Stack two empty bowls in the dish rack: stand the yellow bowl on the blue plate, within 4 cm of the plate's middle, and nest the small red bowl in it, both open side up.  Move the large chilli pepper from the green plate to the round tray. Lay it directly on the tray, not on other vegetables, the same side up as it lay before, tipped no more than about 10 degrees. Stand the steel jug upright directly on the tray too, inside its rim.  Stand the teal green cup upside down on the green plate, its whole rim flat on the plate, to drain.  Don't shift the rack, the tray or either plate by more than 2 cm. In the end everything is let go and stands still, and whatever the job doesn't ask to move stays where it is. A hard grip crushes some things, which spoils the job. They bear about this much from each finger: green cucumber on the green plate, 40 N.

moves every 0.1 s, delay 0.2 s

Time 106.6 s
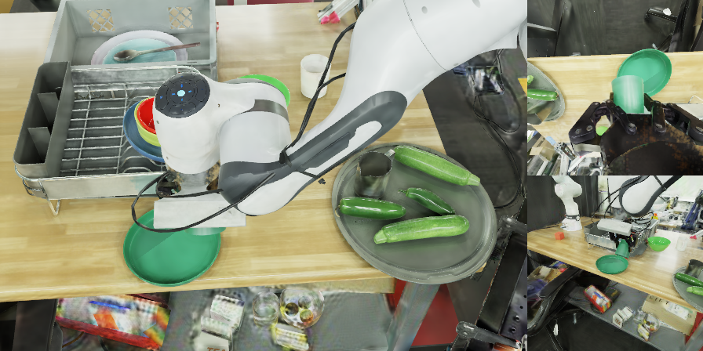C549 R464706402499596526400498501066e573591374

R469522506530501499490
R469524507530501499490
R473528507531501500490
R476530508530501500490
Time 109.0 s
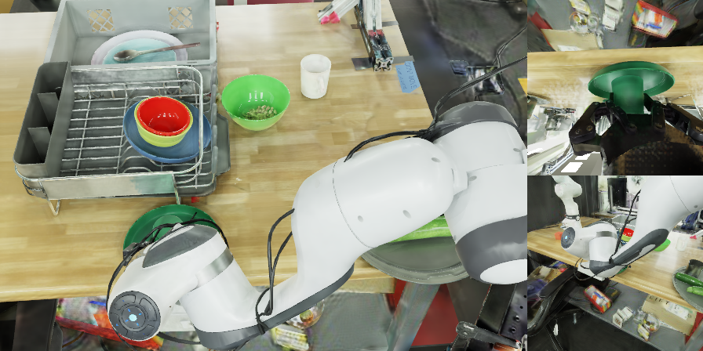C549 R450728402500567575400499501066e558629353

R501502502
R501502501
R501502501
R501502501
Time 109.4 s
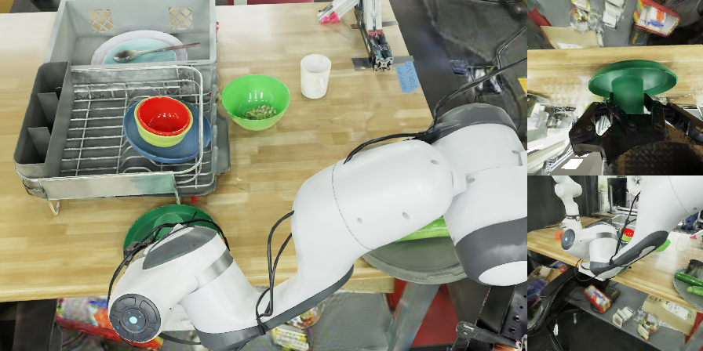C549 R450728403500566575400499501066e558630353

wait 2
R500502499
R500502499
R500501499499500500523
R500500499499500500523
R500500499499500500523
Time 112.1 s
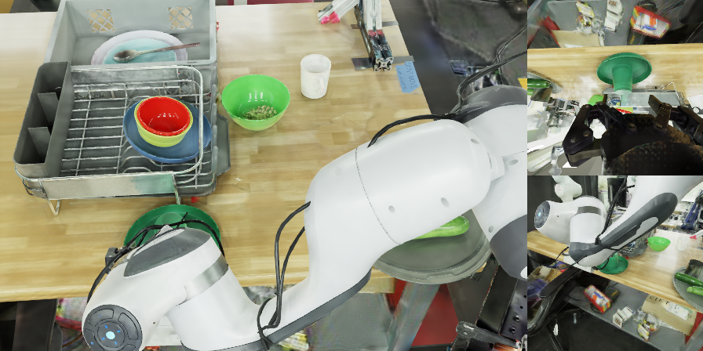C549 R450707387501567574400500501088e560616346

R499502501
R498502501
R497501500
R497501500
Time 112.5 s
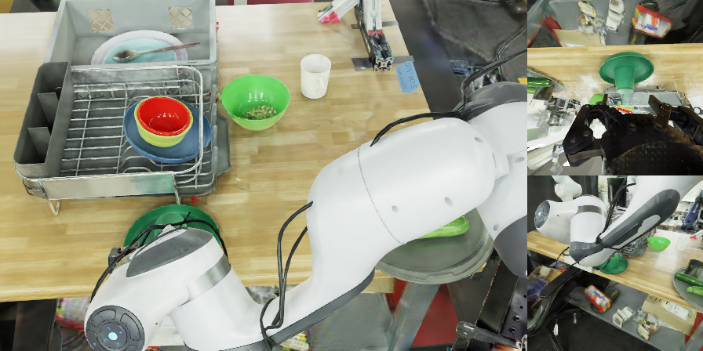C549 R451707387501566575400500501088e561615346

R497501500
R497501500
R497501500
R497501500
R497501500
R497501500
R497501500
R497502500
R498502500
R498502500
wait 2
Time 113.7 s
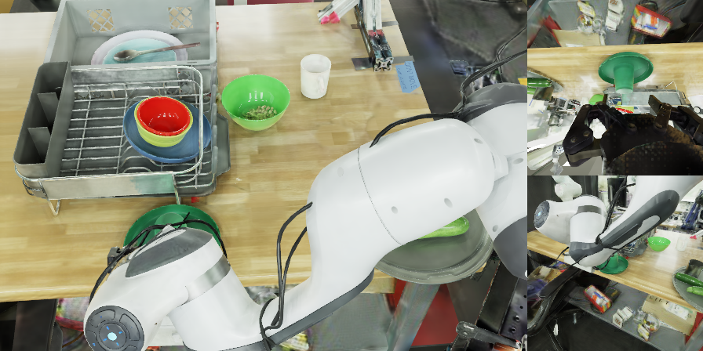C549 R450707387501566575400500501088e561616346

hold
hold
hold
hold
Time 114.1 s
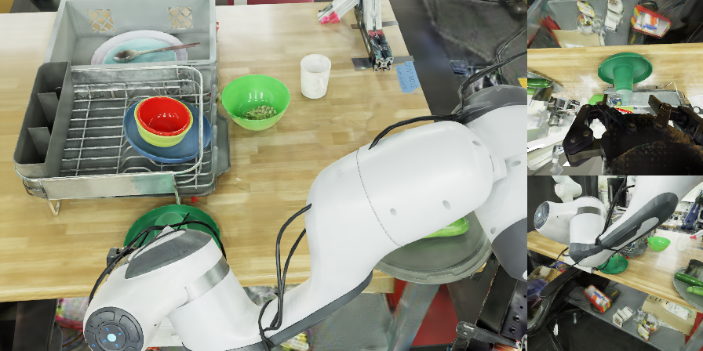C549 R450707387501566575400499501088e560617346

hold
hold
hold
hold
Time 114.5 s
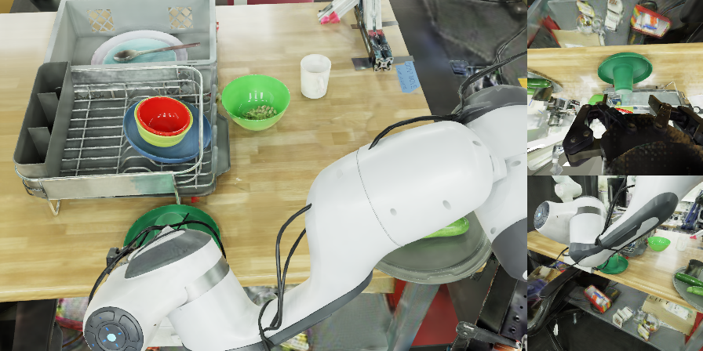C549 R450707387501566575400499501088e560617346

hold
hold
hold
hold
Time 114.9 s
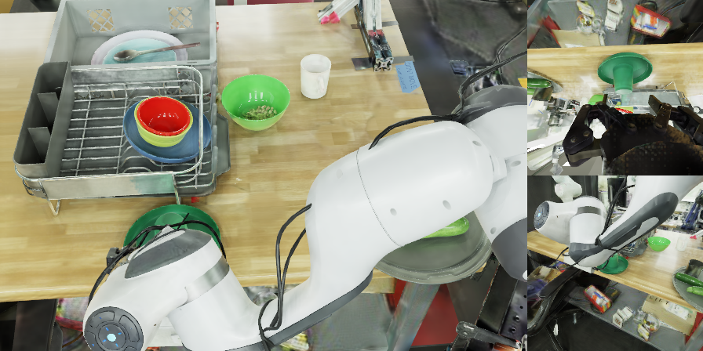C549 R450707387501566575400499501088e560617346

hold
hold
hold
hold
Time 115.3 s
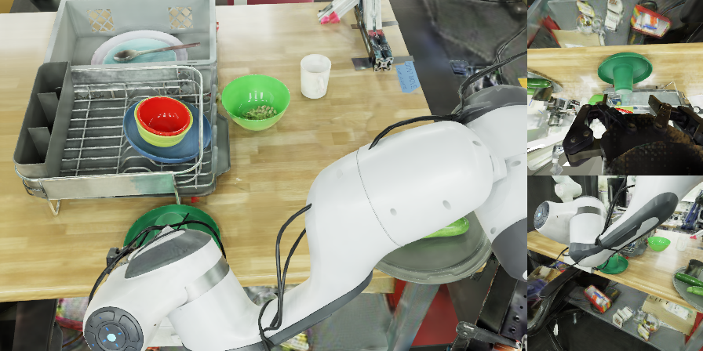C549 R450707387501566575400499501088e560617346

done
